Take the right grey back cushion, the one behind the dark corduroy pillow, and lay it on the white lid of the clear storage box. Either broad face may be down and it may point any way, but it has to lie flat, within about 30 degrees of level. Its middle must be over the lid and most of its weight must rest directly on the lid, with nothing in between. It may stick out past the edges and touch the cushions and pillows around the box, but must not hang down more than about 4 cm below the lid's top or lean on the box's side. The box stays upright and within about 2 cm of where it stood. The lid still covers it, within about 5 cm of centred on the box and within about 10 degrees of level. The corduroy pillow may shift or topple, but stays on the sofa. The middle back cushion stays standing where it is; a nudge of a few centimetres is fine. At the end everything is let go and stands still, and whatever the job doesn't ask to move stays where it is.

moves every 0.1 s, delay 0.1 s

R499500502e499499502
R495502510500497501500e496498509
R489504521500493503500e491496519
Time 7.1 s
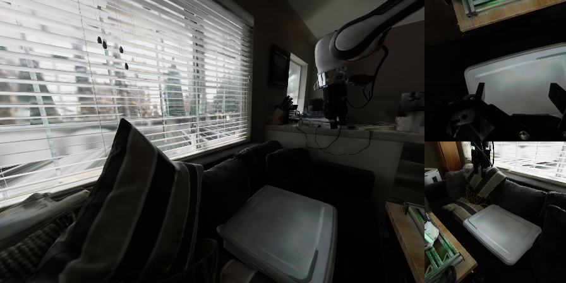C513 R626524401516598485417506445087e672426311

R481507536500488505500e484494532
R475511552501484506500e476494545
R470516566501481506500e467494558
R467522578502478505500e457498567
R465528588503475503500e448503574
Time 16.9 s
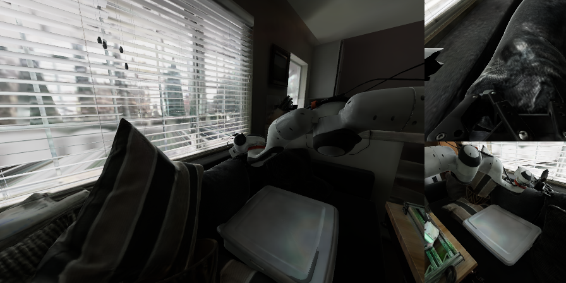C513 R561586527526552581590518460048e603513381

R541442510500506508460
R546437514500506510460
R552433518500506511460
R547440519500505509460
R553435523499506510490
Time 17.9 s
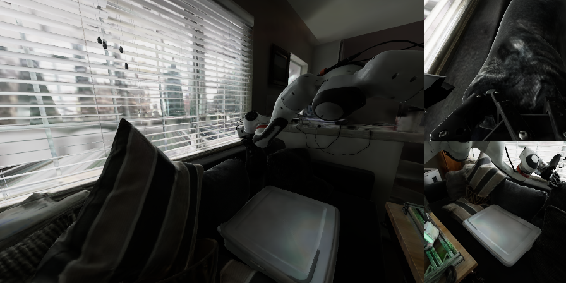C513 R572562529520562576581533452042e604487379

R556444531496504507490
R552455528498504505490
R556445530495504507490
R552454527497504505490
R556442531496505507490
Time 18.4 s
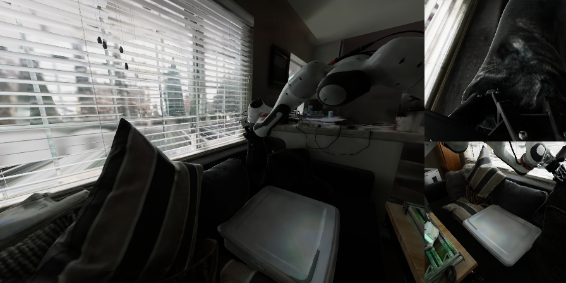C513 R577553531516570570577535447040e611479382

R552444532499503504460
R548446534503501501462
R544449534505500498464
R547436536503500500465
R545439535503499499465
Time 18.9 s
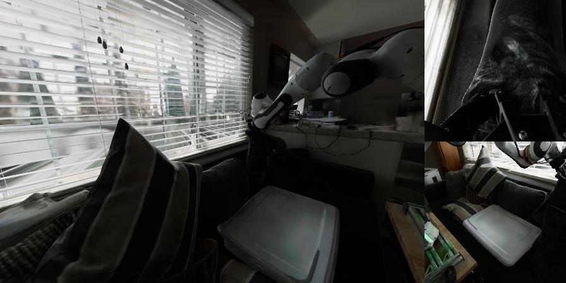C513 R581549531513576564573537442034e616474383

R544440535504499498466
R541445534506499497490
R543432535503499500490
R541436534504499499490
R540438533505500499490
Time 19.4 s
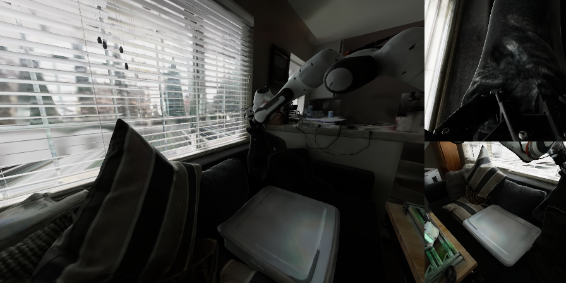C513 R584543533510579560571537440033e620472385

R537445530506500498490
R536434525502499502490
R533438524
R532440523503499501490
R531429519500499504490
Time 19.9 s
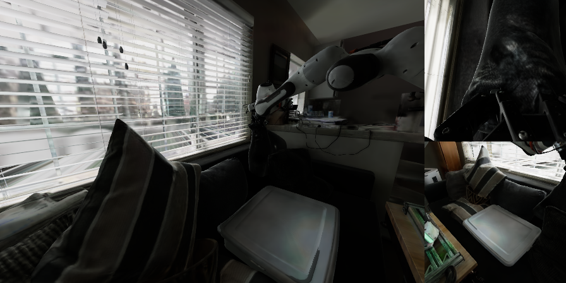C513 R588536535508581558569537438033e624471387

R526436517501498503490
R525430512497497507490
R523424506494497510490
R519431505496497508490
R516427500495495509490
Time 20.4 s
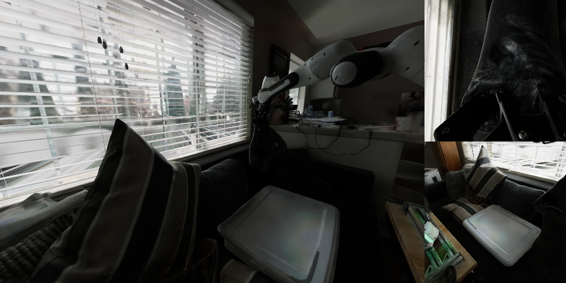C513 R594527536500587550565538434033e630470389

R511422496495493511490
R508418489493491513490
R508427492496492510490
R506426488497491511490
R504423485499490509490
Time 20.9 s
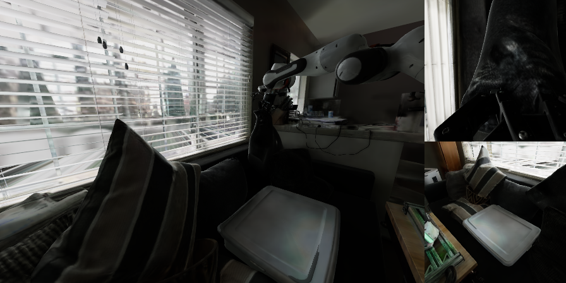C513 R595514531487592538564537433033e636468390

R503417481500490509490
R505425487503492507490
R505417485505492505490
R508427494508494503490
R510418492509494502490
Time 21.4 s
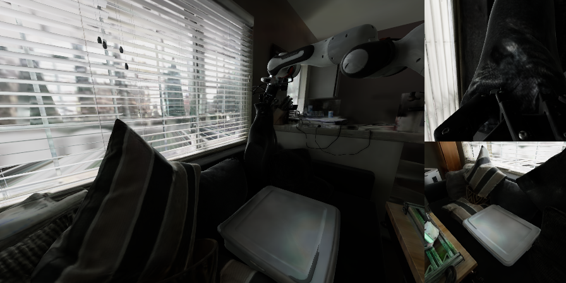C513 R592503522478593529567536435033e639463389

R512427498510496502490
R511417492510495503490
R511425496510496503490
R509415489510494503490
R508425493510495503490
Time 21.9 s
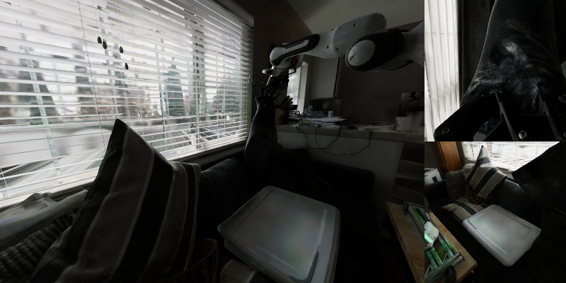C513 R592492517477593528570536438033e639459386

R506414485510494503490
R506424491510496503490
R505413484510495504490
R506423490510496504490
R505413482511495504490
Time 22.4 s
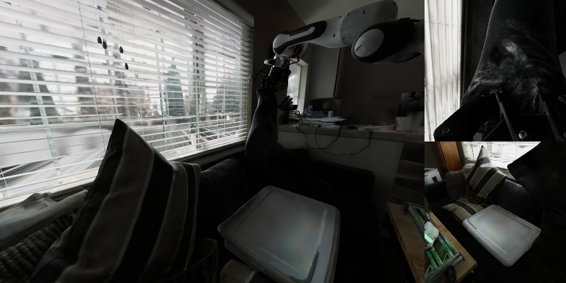C513 R591480510475593527572536441033e640454382

R506423489511496504490
R504414480511495504490
R506425487510496504490
R504417478510496504490
R506428485510497504490
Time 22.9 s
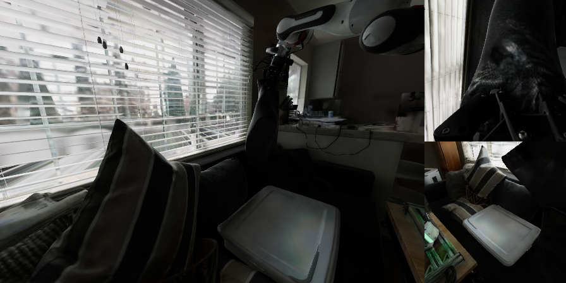C513 R590467502474593526574537444033e641449377

R504419476510496504490
R506429483510497504490
R503422473510497504490
R505431482510498504490
R503424473510499504490
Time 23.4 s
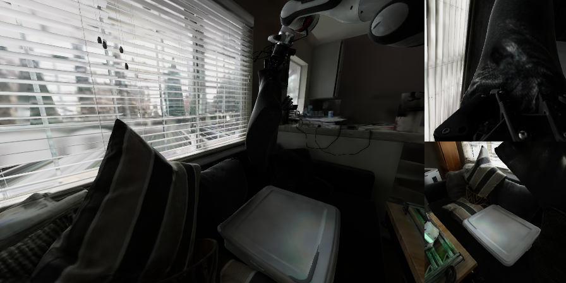C513 R588456492472593525576537447033e641445373

R499420464509500503490
R501428472509501503490
R499425464508503502490
R501429465508504501490
R502431464508505500490
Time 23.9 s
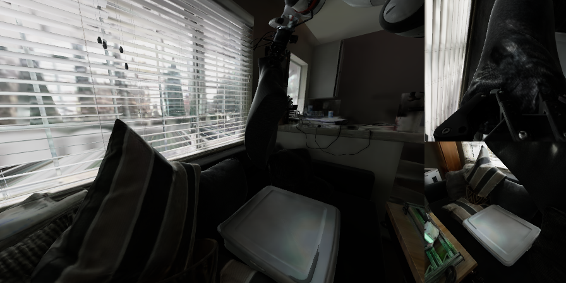C513 R582443478472593524578537449033e641441367

R504434463507505499490
R509443473507505500490
R509449472507506499490e503487479
R508455470507507499490
R505457463507508498490e508479463
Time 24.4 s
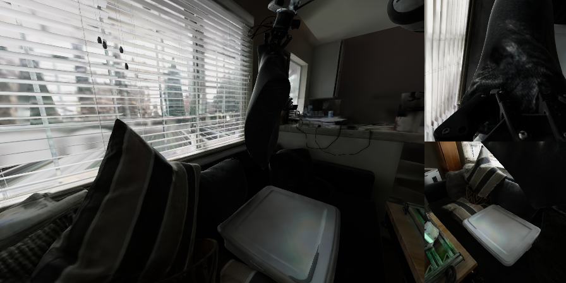C513 R577434465475594524578534447033e639438361

R506461456506513498490
R508464452506517499490
R513468457506518500490
R517471464506520501490
R519472473506520502490
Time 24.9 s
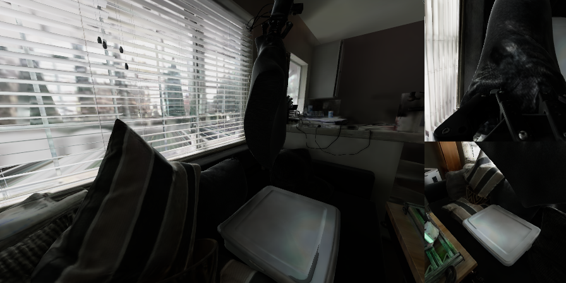C513 R572432447484595526571529435033e640432350

R518471483508518503490
R515468489509517504490
R514466494509516504490
R513464497510515505490
R513464500510512505490
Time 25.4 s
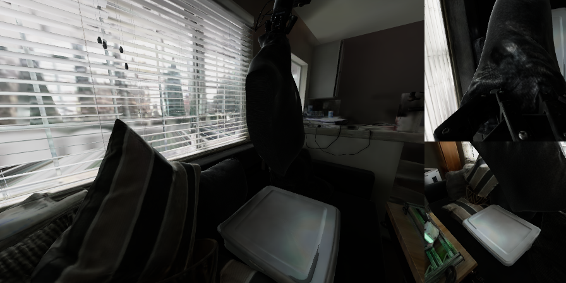C513 R572433439493596527557526422033e643429343

R513464501509512505490
R514464501509512505490
R514464501509513504490
R514464501509512504490
R514464503509509504490
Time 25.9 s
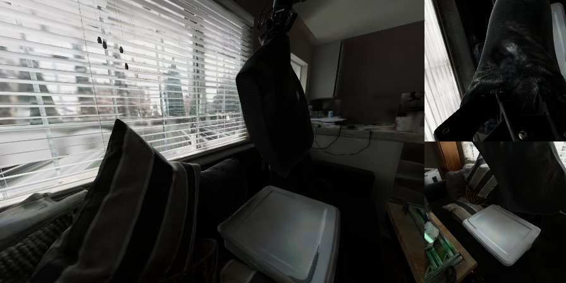C513 R572433435497596529546527415033e643428341

R515464506509506504490
R515464509509503504490
R515464510509502504490
R516465511509502504490
R515465510509502504490
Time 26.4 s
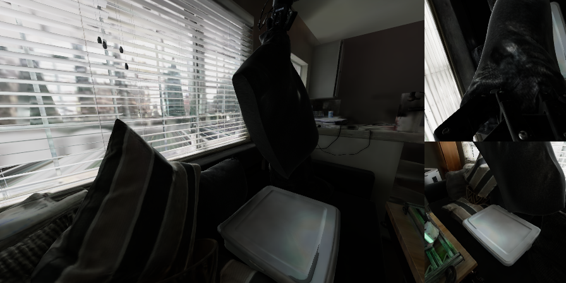C513 R572432434498596530543527414033e643428340

R513467510508501504490
R508475510506500504490
R501486509504499503490
R496496507
R493503505
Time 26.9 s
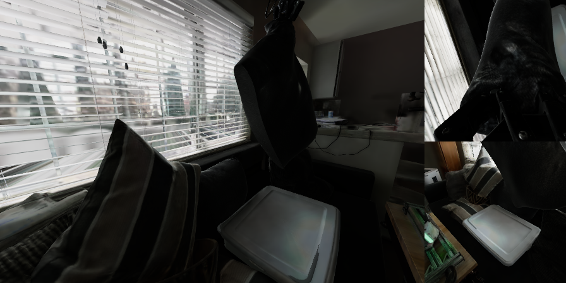C513 R577423436495593537539536415033e645428339

R494505503
R496504502
R498502502
hold
R500498500
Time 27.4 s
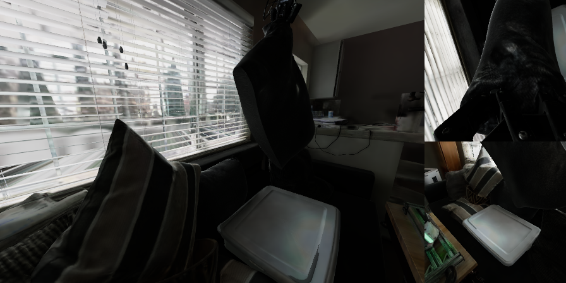C513 R575425437495593536541535416033e644428339

R500498499
R500498499
R500499498
hold
hold
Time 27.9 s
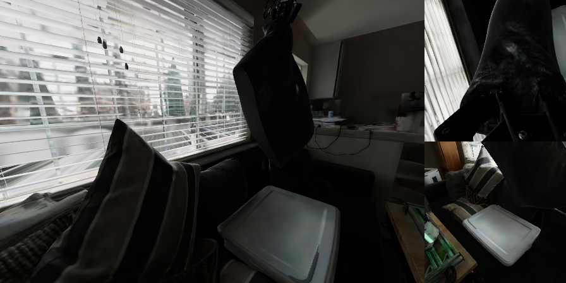C513 R575424437495593537541535416033e645428339

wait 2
R500503500499502500490e500500499
R503509502500505500490e504499496
R506520506501511499490e508497492
R510533510502517499490e514495486
R515546512504521498490e521493480
R521556512506524498490e529492474
R527563508507524498490e535491471
R531568502507523498490e540492469
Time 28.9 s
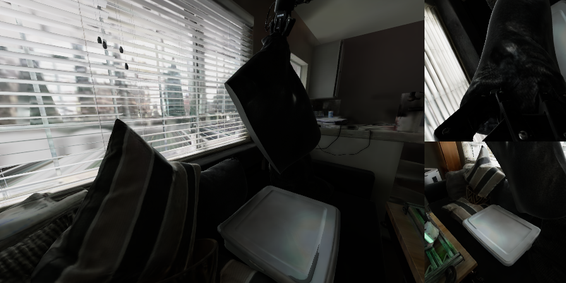C513 R577438444503592539521538410033e648427336

R531568495507520499490e542493470
R530564490506517499490e541494472
R528554489507513499490e537496476
R523538490506509498490e531497481
R519521491506505498490e524498485
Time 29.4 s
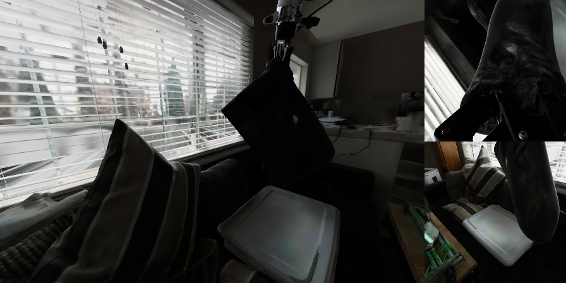C513 R583461444510591541502541409033e656425331

R514508492505503498490
R511500494505502498490
R510497495504502498490
R509497496504502498490
R509498496504502497490
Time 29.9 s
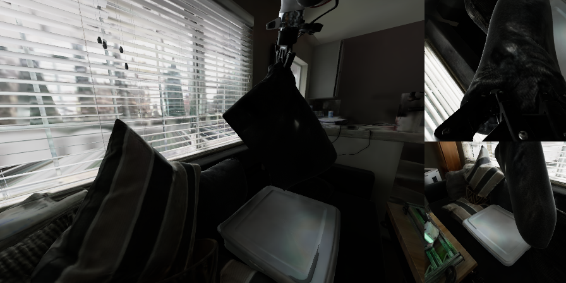C513 R584463443510590542501542409033e660425329

R509499497504502497490
R507499499503501498490
R506499501
R503498502
R501498503
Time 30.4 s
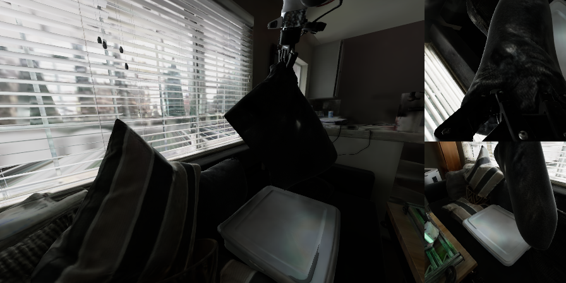C513 R587463441512589544501544410033e662425327

R500498503
R499499503
R498499502
R498499502
R498499502
R498499502
R498499501
R497499501
R497500501
R497500500
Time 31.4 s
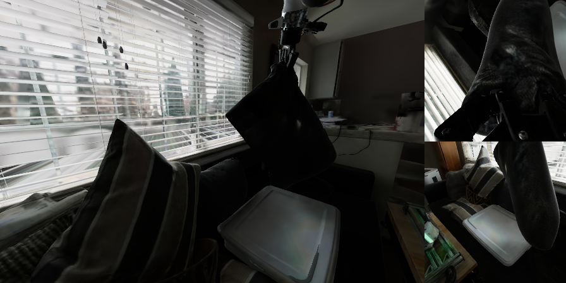C513 R587463442512589545501545411033e662425327

R495512496500504499490
R493523492501507499490
R491533486502508498490
R493541481503508497490
R497542475503507496490
R503542470503506495490
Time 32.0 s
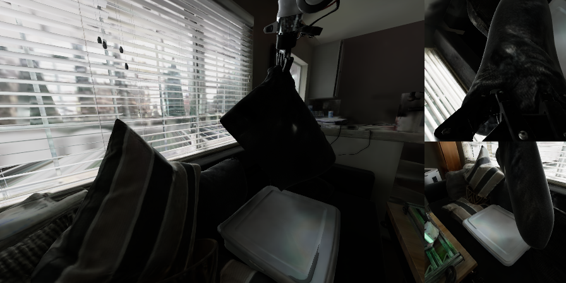C513 R581469438516586548495550413033e661425326

R508538461504505495490
R513536453504504495490
R516533447504503496490
R518531443504503496490
R518523450504502497490
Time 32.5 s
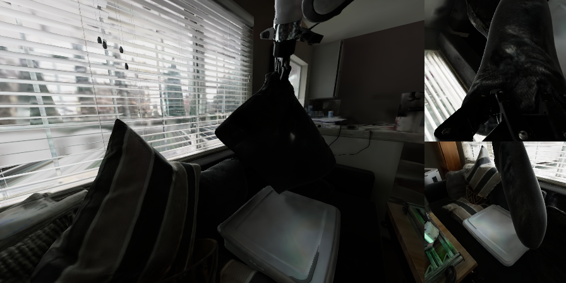C513 R576477426519581555494557418033e663425322

R518522449505502497490
R518521450506502496490
R517520451507502496490
R517521450507502496490
R517521449508503496490
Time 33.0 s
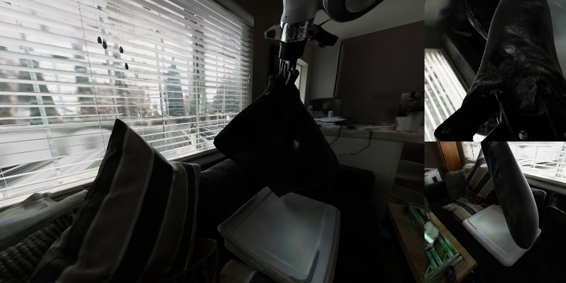C513 R574483409519577561495563422033e669425316

R517522449508504496490
R519517461506504497490
R520518462506504496490
R521520461507504496490
R520523456508504496490
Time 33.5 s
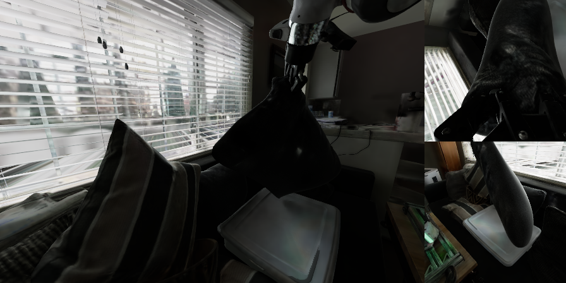C513 R572488396519572567496569428034e672426313

R521521462507504496490
R521522463507505496490
R522524463507505497490
R522527460508506496490
R522524467506506496490
